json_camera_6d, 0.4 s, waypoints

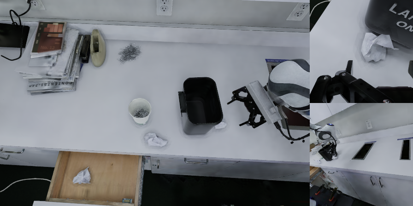R 306 44 767, -48 44 75, -41 -88 25, 87. Camera 792, 0 -45 -89
{"arm": {"position": [0.306, 0.044, 0.767], "rotation": [-0.772, 0.187, -0.607, -0.410, -0.876, 0.253], "gripper": 0.087}}

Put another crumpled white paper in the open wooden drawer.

{"arm": {"position": [0.269, 0.067, 0.824], "rotation": [-0.797, 0.149, -0.585, -0.360, -0.895, 0.263], "gripper": 0.088}}
